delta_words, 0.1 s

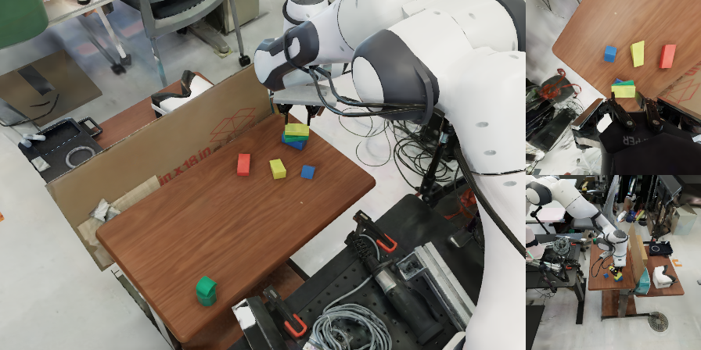R 84 883 847, -1 100 0, -100 -1 5, 51. Camera 972, 0 79 61, 100 0 0

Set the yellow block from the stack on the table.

R right 2 down 1 away 1 ccw 1 open 1
